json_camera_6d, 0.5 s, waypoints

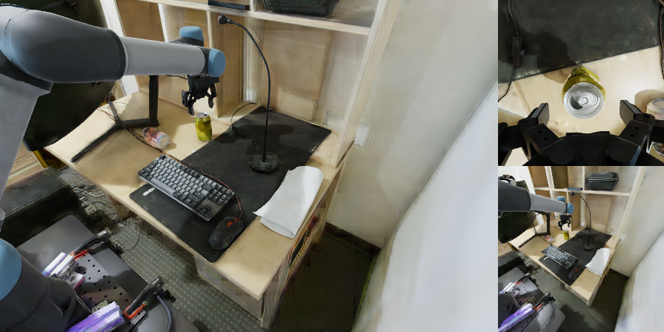R -196 -233 1033, -1 75 66, -75 43 -50, 85. Camera 649, 1 -75 -66
{"arm": {"position": [-0.196, -0.233, 1.033], "rotation": [0.662, 0.503, -0.556, -0.750, 0.433, -0.501], "gripper": 0.085}}

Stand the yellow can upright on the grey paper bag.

{"arm": {"position": [-0.196, -0.217, 1.045], "rotation": [0.605, 0.533, -0.592, -0.796, 0.394, -0.459], "gripper": 0.085}}
